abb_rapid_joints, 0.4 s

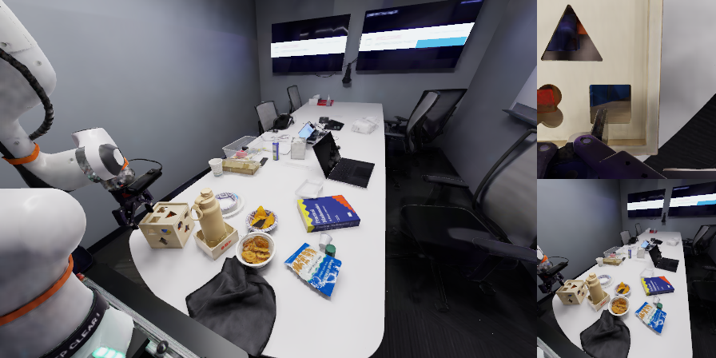R joints 41 6 0 -157 -15 160 -58, 291 246 166, 2 -10 -99, -93 -36 2, 87. Camera 32 -413 641, 76 38 -52, 42 -91 -5
MoveAbsJ [41.0,6.4,-0.4,-156.7,-14.6,160.2,-57.9], vmax, fine, tool0;
g_MoveTo 87.1;

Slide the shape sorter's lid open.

MoveAbsJ [41.8,11.2,-2.0,-154.9,-18.2,164.0,-55.5], vmax, fine, tool0;
